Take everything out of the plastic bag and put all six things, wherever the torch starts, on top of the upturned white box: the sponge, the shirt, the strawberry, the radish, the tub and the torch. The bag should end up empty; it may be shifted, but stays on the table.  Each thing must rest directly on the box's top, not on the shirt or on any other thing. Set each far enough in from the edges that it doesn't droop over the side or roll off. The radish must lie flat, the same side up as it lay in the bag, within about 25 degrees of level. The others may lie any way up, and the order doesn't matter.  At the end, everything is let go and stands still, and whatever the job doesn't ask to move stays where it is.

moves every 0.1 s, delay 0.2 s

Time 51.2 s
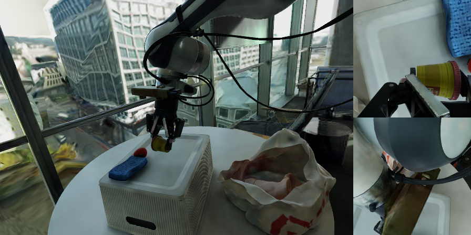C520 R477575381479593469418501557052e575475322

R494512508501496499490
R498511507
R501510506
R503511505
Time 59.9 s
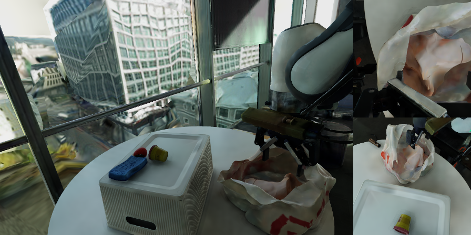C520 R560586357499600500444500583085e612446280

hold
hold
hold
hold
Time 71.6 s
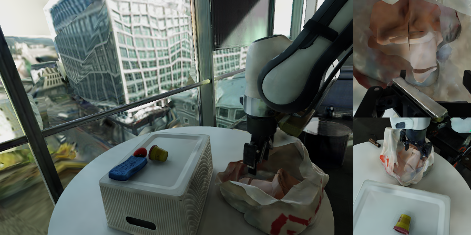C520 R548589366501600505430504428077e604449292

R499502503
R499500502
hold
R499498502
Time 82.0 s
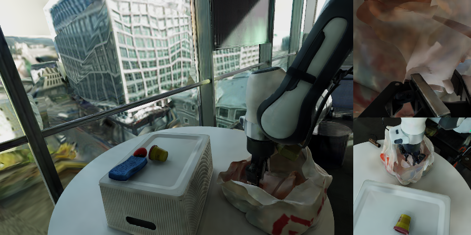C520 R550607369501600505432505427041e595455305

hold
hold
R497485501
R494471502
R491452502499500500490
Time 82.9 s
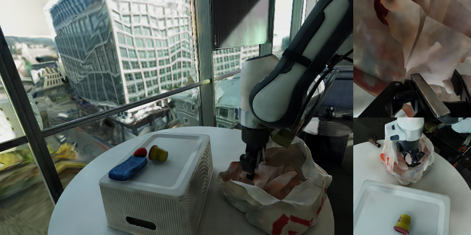C520 R547596372501600505432504427041e598452300

R496424493
R496426493
R495428494498500500490
R495435494
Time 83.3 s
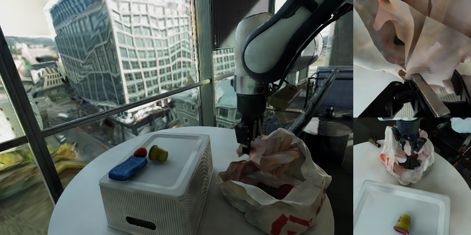C520 R544574372501600502432502427041e605448289

R495441494497500500490
R498461495
R500478496
R501492496
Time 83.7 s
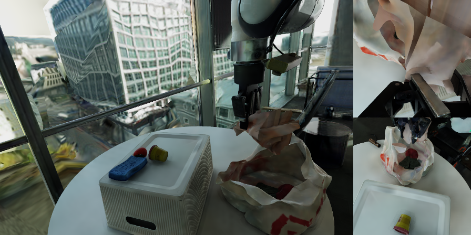C520 R542556372500600501432501427041e610447283

R502498496
R502498496
R502498497
R501498498
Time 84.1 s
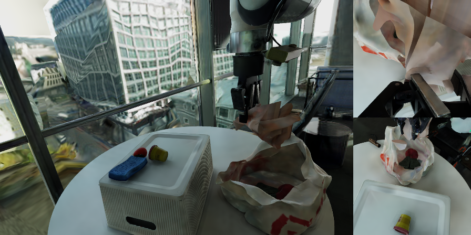C520 R542552371500600500432500427041e611446282

R501497499
R501497500
R502498500
R501499500
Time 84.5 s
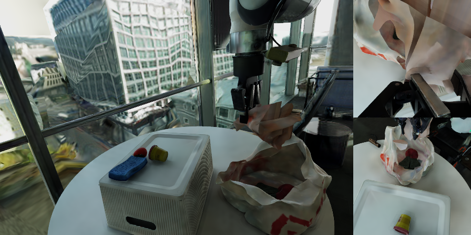C520 R542552371501600499432500426041e611446282

hold
hold
hold
hold
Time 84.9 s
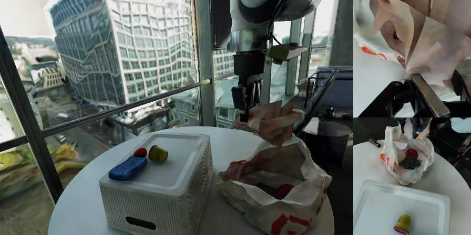C520 R542552371500600499432500427041e611446282

R489501507501500501490
R476502515502499502490
R464503523503499503490
R455505530503498503490
R450509535503498503490
R460510530502499502490
R458510530502499502490
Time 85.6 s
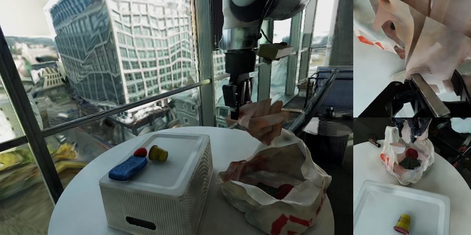C520 R535550374498600501434500425041e608447285

R456509531502499503490
R451508533503499503490
R459508528502499503490
R458510529502499503490
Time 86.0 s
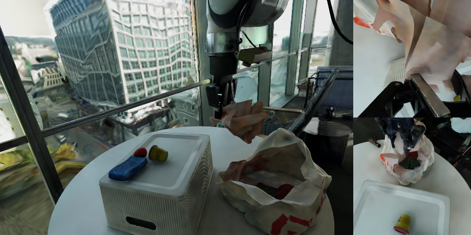C520 R525551381496600503435500424041e602449292

R456510530503499503490
R451509533503499504490
R459509527503499503490
R458510529502499503490
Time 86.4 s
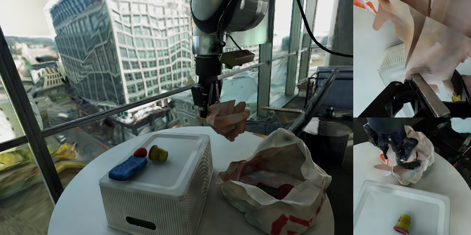C520 R515551387494600504437500423041e596452298

R456511530503499503490
R451510534503499504490
R460510528502499503490
R458511529502499503490
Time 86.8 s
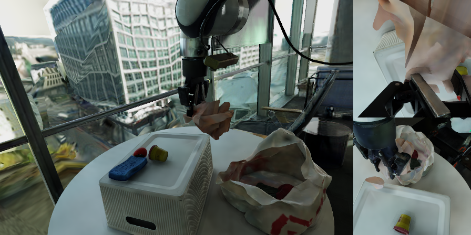C520 R505552393491599506438500421041e590456304

R457511531502499503490
R452511533503499504490
R461511527502499503490
R460512528502499502490
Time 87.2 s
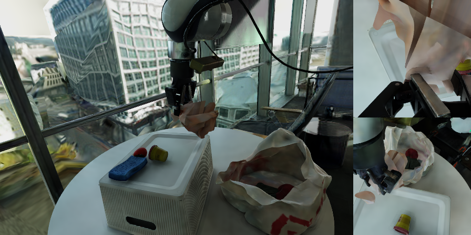C520 R494552400488599509440500420041e584461309

R459512530502499502490
R455511532502499502490
R464511527
R464518528501499502490
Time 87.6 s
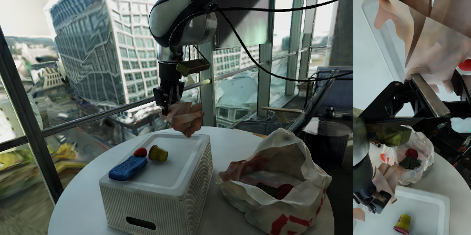C520 R484552406485598511441500419041e578467315

R465522529501499502490
R466524528502499502490
R475530523
R484532517501499501490
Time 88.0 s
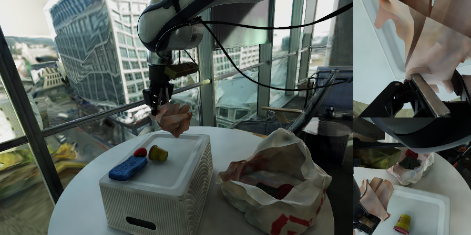C520 R474554411482598512442499418041e572475320

R491531513
R495527512502499501490
R496520511502499502490
R496518510502499501490
